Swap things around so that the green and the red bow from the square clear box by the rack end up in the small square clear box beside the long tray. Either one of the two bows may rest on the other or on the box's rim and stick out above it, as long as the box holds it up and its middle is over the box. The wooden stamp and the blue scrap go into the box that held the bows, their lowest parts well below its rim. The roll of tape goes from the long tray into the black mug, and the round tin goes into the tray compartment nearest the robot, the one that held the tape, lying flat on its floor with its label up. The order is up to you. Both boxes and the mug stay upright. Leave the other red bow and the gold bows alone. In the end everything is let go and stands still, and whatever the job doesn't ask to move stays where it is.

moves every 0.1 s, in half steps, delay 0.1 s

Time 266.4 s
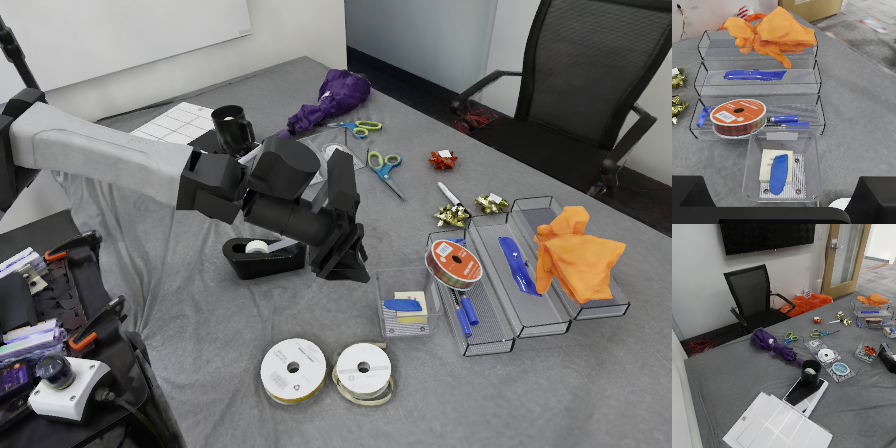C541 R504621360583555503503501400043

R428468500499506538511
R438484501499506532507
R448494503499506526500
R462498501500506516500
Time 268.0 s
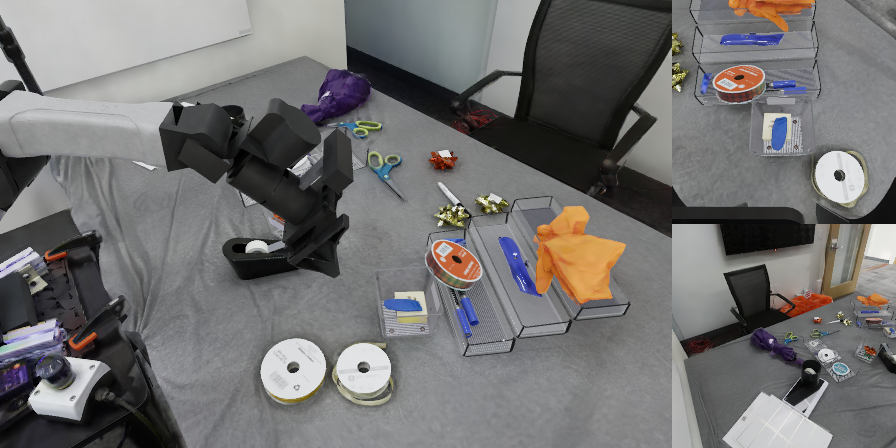C541 R494616360569572501500501400059

R498490500
R498490500
R498490500
R498490500
R498492500
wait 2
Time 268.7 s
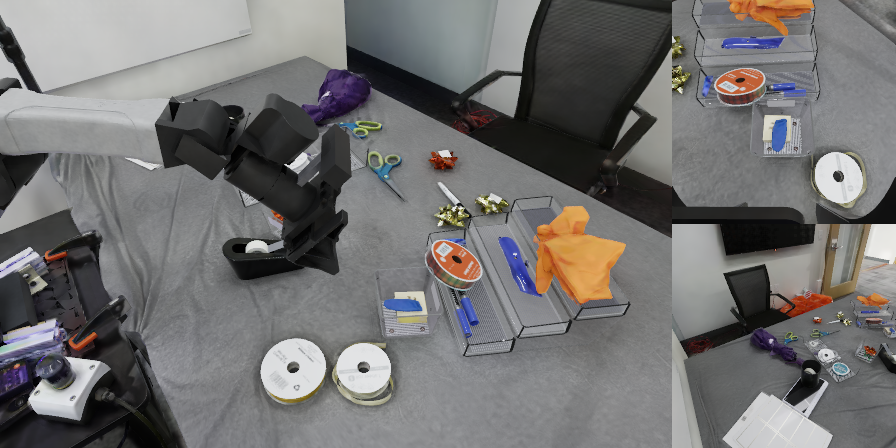C541 R494614360570571501500501400059

R500506500
R500506500
R502504500
R502504500
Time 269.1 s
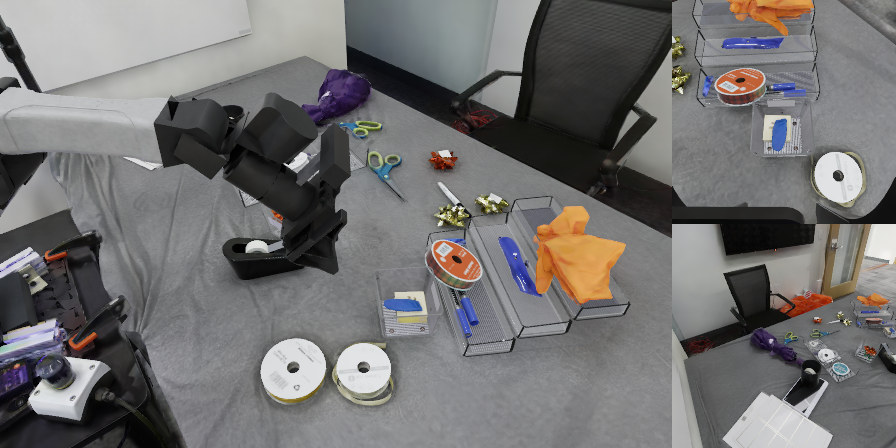C541 R493614360570571501500501400059

done
